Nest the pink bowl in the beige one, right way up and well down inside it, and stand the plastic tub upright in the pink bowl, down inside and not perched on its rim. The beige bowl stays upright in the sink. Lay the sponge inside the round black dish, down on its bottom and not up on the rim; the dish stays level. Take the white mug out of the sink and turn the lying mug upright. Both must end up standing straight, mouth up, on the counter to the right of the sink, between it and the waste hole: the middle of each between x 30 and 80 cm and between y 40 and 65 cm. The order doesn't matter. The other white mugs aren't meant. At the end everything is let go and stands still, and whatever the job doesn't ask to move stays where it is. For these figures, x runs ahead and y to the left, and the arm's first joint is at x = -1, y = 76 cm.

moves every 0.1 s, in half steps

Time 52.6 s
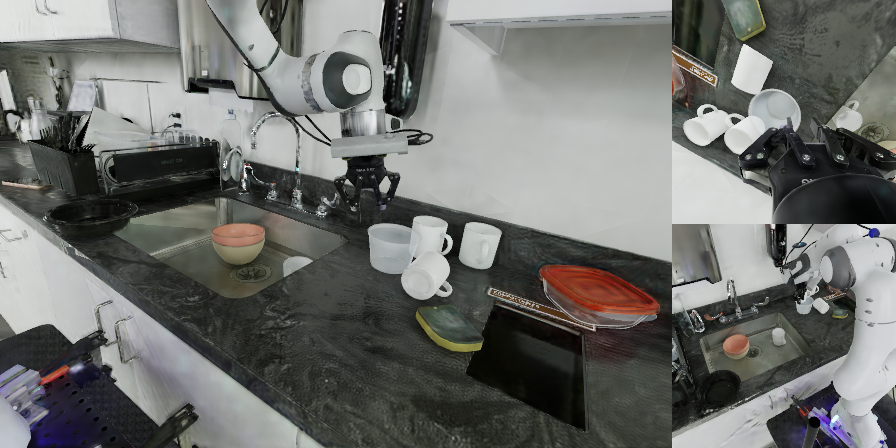C521 R524561414517598499402517510036e433450340

R508496502497496496500
R510496503
R507496504
R507498504
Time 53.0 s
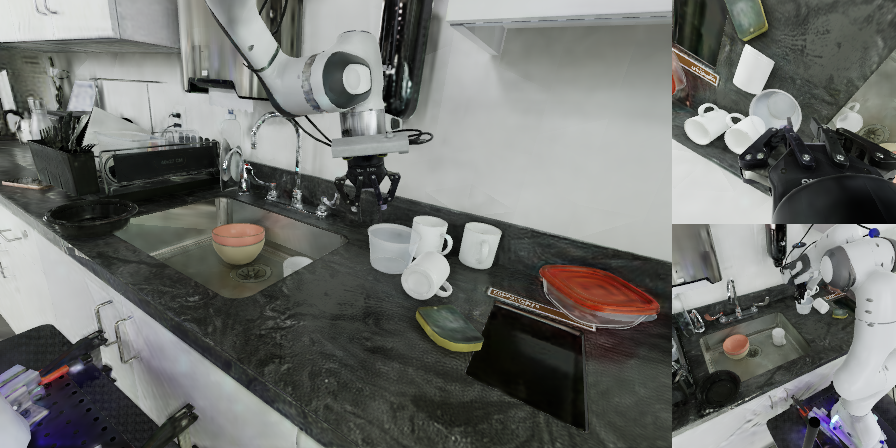C521 R525561414518598498402518508036e433450340

R506498505
R506498505
R506498505
R504500504
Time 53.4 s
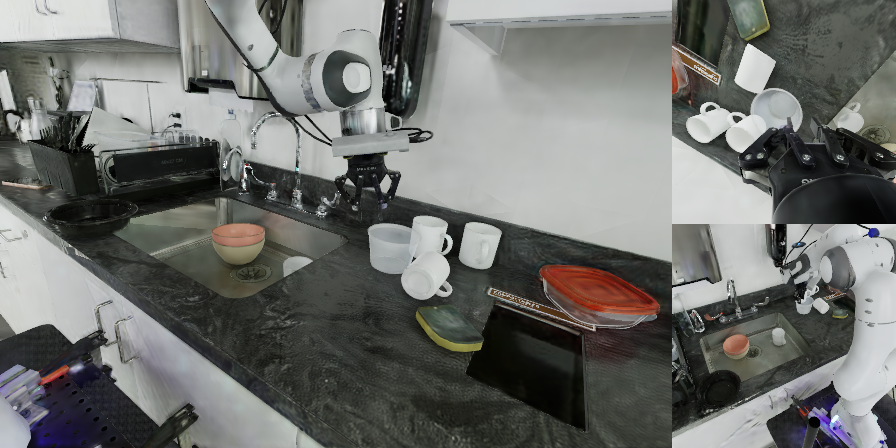C521 R525560414519598498402519508036e433450340

R504502502
R502504501
R502504501
R502504501
R502504501
R502504501
hold
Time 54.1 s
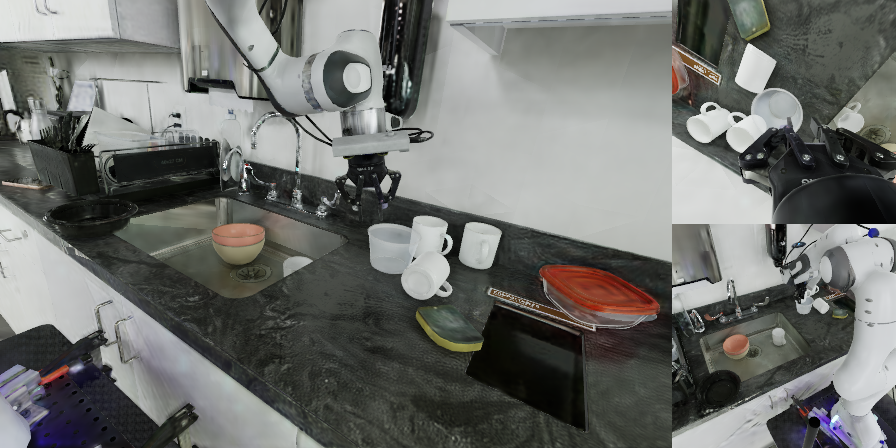C521 R525560414519598498402519508036e433450340

hold
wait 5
R500514500
R499530502
R499544502
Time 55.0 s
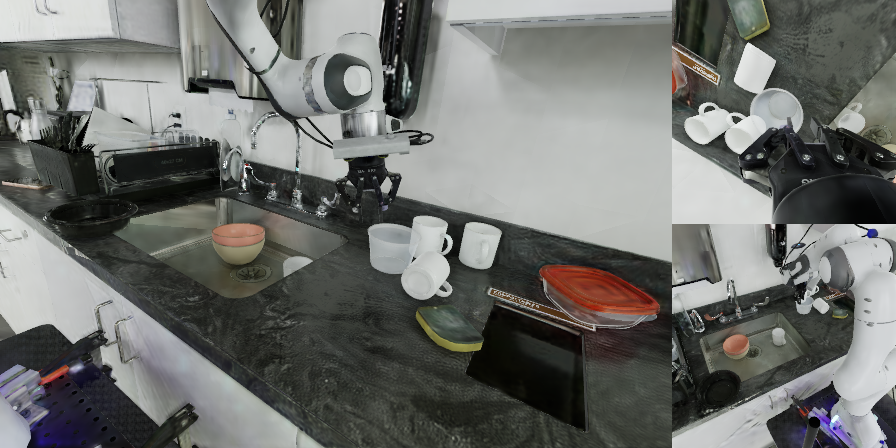C521 R526562414519598497402519508036e434451341

R499554502
R499552502
R498548499
R498530499
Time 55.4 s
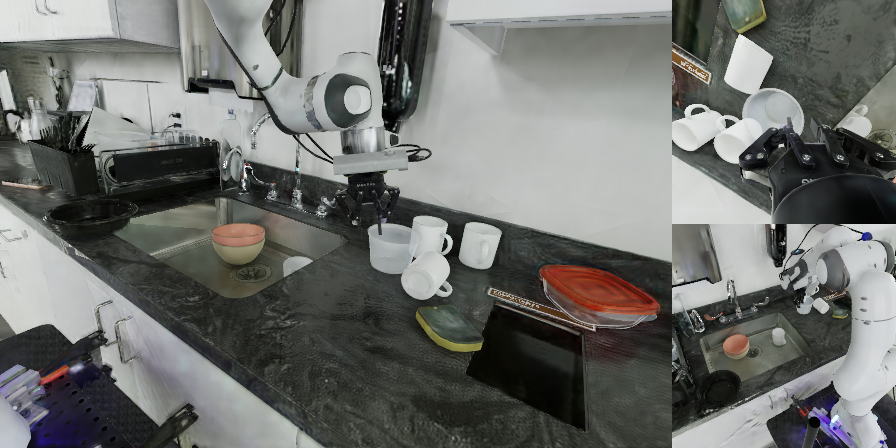C521 R526569415518598497402519507036e436453344

R496516498
R496506498
R496500498
R496500498503502499463
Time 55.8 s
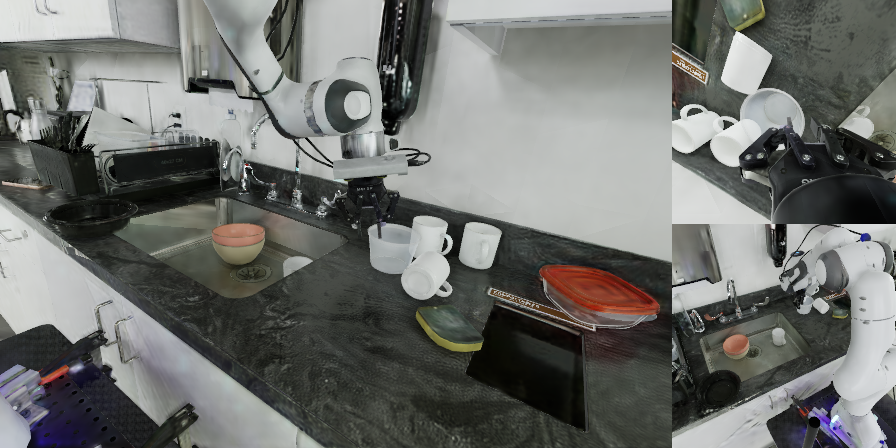C521 R526571415518598497402519507035e436454344

R495500497503502499463
R496500496503502499466
R496500496503502499476
R494498495503502499486
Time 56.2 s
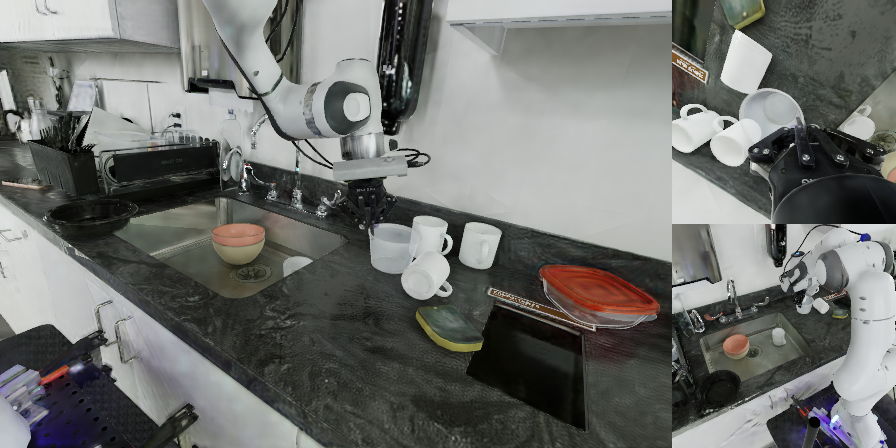C521 R526571415519598498402519507005e436454344

R494496495502502501495
R494496495500502500495
R495496497500502500495
R497496501
